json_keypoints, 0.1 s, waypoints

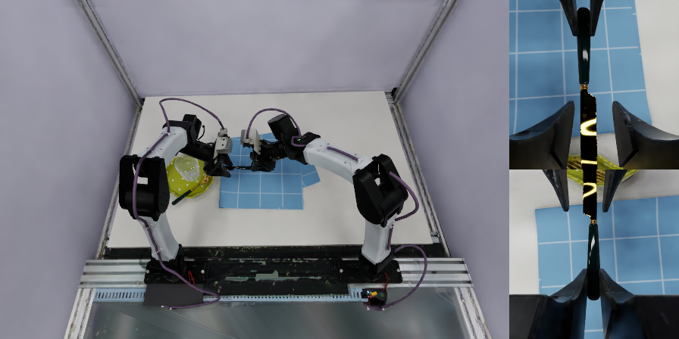R 329 56 125, 6 81 -59, 100 -8 -1, 14. L 328 140 113, -11 -84 -53, -99 9 6, 41. Camera -162 26 955, 50 3 -87, 0 -100 -3
{"right": {"points": [321.5, -40.7, 194.9, 311.7, 57.7, 124.9, 345.4, 54.9, 124.4]}, "left": {"points": [340.4, 240.4, 177.1, 297.6, 142.5, 114.7, 358.0, 137.0, 111.3]}}

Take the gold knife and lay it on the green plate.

{"right": {"points": [321.5, -40.4, 194.6, 318.6, 57.2, 124.0, 338.5, 55.5, 123.8]}, "left": {"points": [340.4, 237.6, 184.9, 301.9, 139.1, 120.8, 362.0, 134.0, 120.9]}}
